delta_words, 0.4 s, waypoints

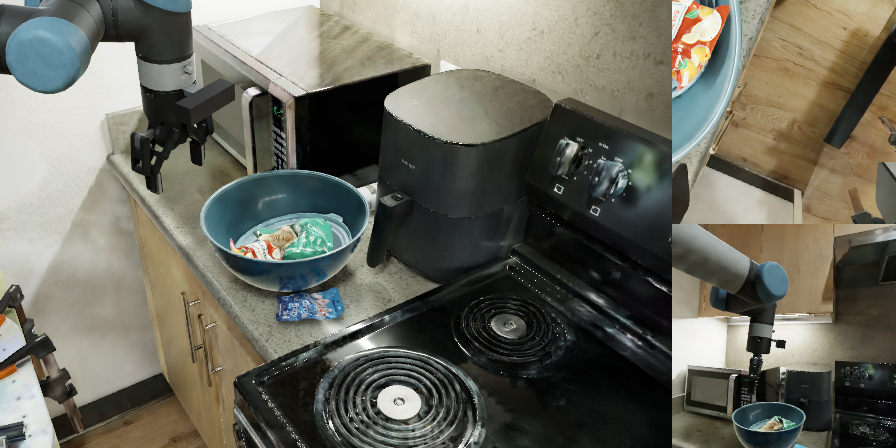R -235 510 886, -6 100 8, -52 3 -85, 85. Camera 787, 0 56 83, 100 0 0

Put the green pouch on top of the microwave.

R right 129 down 65 away 31 tipaway 6 cw 37 tipleft 6
